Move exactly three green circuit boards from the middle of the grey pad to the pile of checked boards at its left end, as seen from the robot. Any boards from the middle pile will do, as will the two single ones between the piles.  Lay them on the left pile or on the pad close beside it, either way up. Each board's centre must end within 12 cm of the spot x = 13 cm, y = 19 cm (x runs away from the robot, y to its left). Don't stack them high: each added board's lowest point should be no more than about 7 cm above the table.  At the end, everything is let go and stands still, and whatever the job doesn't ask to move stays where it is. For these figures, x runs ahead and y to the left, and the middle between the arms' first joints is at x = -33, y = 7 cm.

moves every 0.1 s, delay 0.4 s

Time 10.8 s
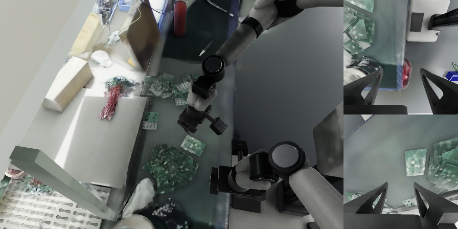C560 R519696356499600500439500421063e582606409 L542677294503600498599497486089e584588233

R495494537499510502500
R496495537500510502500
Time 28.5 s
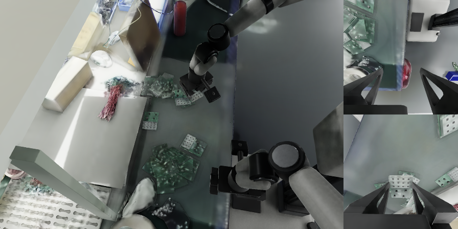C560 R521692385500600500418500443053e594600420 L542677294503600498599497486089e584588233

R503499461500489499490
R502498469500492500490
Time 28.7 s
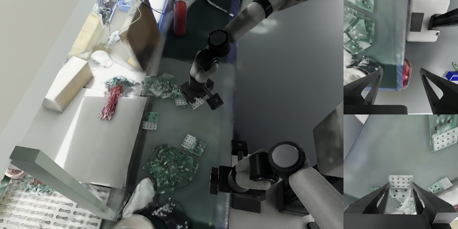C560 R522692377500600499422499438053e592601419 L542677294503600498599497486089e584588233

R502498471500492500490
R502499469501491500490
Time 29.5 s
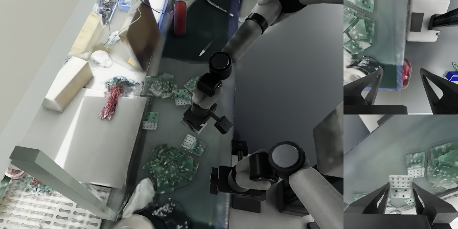C560 R523692352500600498439499421053e584605410 L542677294503600498599497486089e584588233

R501516494
R502518497
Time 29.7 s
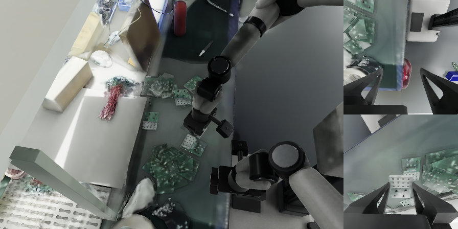C560 R523692348500600499444499417053e582606408 L542677294503600498599497486089e584588233

R503515495
R500510494
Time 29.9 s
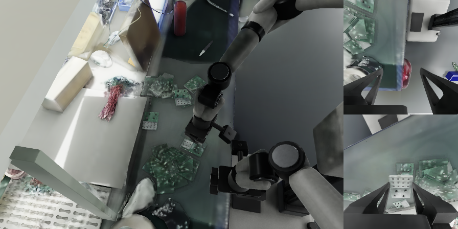C560 R523692342499600499450499413053e580607405 L542677294503600498599497486089e584588233

R500509497
R501508498
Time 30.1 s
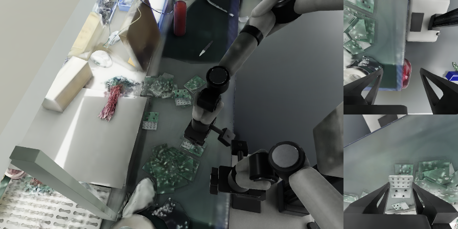C560 R523695342500600500450500413053e579609404 L542677294503600498599497486089e584588233

R501508499
R500507499
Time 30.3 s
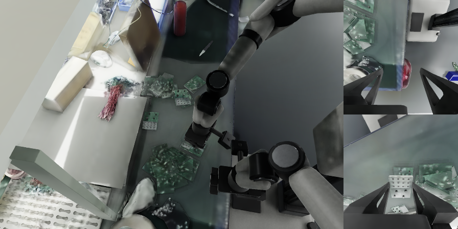C560 R523698340501600500451500413053e579610403 L542677294503600498599497486089e584588233

R500507499
R501507499
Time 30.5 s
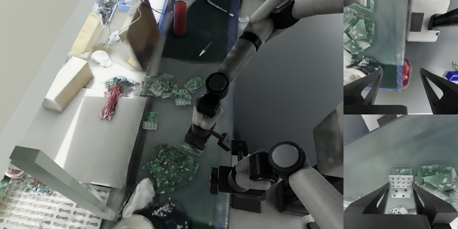C560 R523699340500600499451500413053e578611402 L542677294503600498599497486089e584588233

R501505499
R501503500
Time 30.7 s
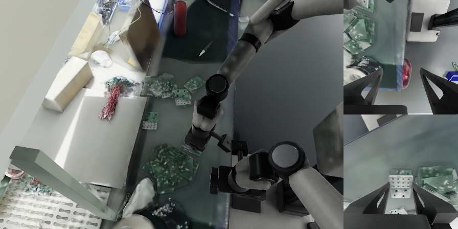C560 R523700339500600499451500413053e578612401 L542677294503600498599497486089e584588233

R500502501
R500502502
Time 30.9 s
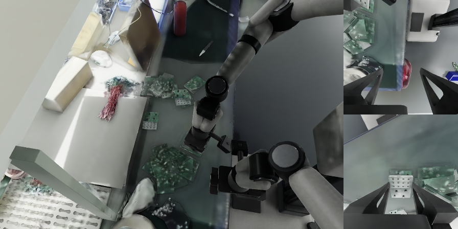C560 R523701339500600499451500413053e578613401 L542677294503600498599497486089e584588233

R500502502
R500502502
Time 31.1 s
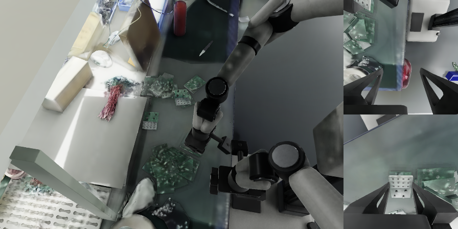C560 R523702338501600499451500413053e578613401 L542677294503600498599497486089e584588233

hold
hold
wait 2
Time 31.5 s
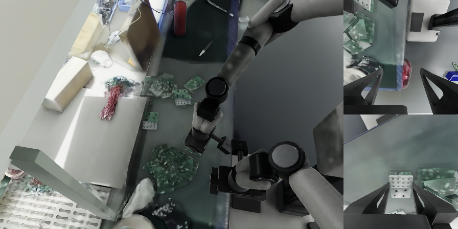C560 R523702338501600500450500413053e578613401 L542677294503600498599497486089e584588233

R500500500500500500514
R500500500500500500513
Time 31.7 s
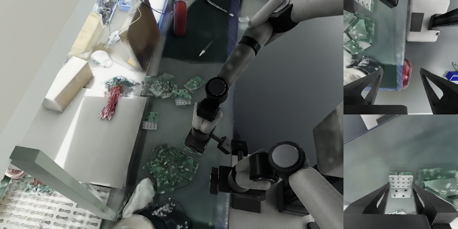C560 R523702339501600500450500413053e578613401 L542677294503600498599497486089e584588233

R500483500500500500511
R501467501
R503456506
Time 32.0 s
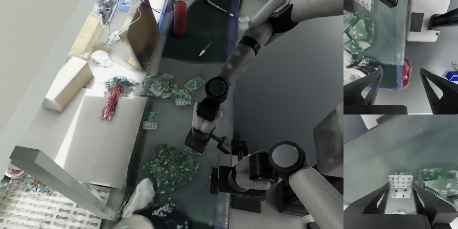C560 R523702339501600500450500413053e578613401 L542677294503600498599497486089e584588233

R504456512
R508460521
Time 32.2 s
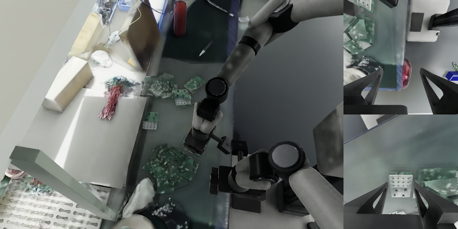C560 R523702339501600500450500413063e578613401 L542677294503600498599497486089e584588233

R512463524
R507478517
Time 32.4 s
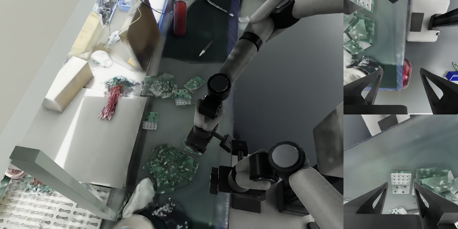C560 R525696338501600499451500413063e579610403 L542677294503600498599497486089e584588233

R502491508
R501498501
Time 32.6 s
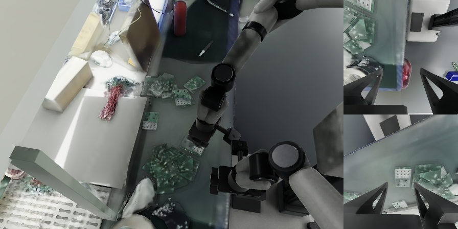C560 R526688340501600499451500413063e580604406 L542677294503600498599497486089e584588233

R501498501
R501498500
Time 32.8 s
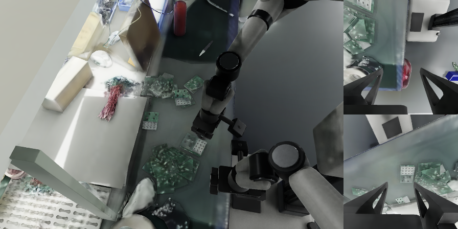C560 R528682344501600500451500413063e583600410 L542677294503600498599497486089e584588233

R501497500
R501498500
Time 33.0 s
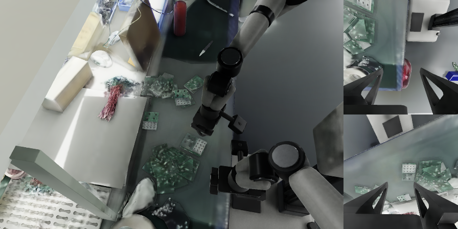C560 R528681345500600500450500413063e584599411 L542677294503600498599497486089e584588233

hold
hold
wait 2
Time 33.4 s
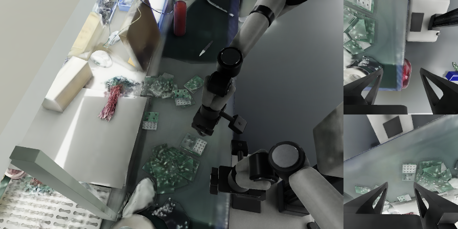C560 R528681345501600500450500413063e584599411 L542677294503600498599497486089e584588233

hold
hold
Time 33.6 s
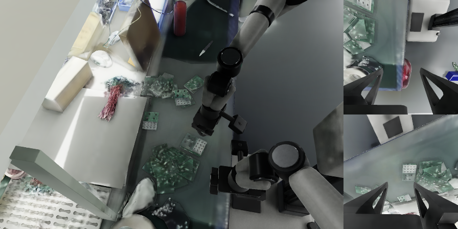C560 R528681345501600500450500413063e584599411 L542677294503600498599497486089e584588233

hold
hold
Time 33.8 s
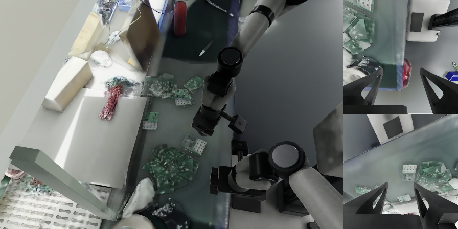C560 R528681345501600500450500413063e584599411 L542677294503600498599497486089e584588233

hold
hold
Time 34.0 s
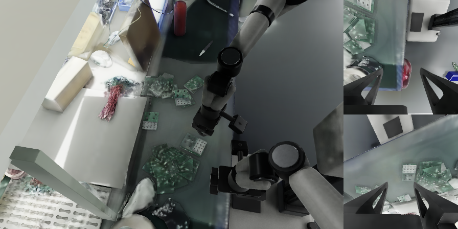C560 R528680345501600500450500413063e584599411 L542677294503600498599497486089e584588233

hold
hold
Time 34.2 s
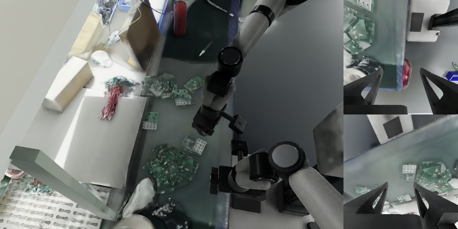C560 R528680345501600500450500413063e584599411 L542677294503600498599497486089e584588233

hold
hold
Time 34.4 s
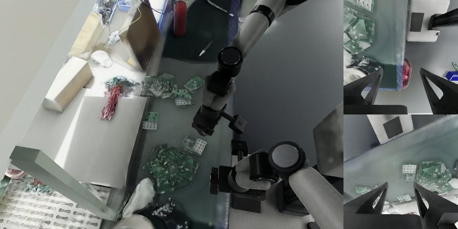C560 R528680345501600500450500413063e584599411 L542677294503600498599497486089e584588233

done
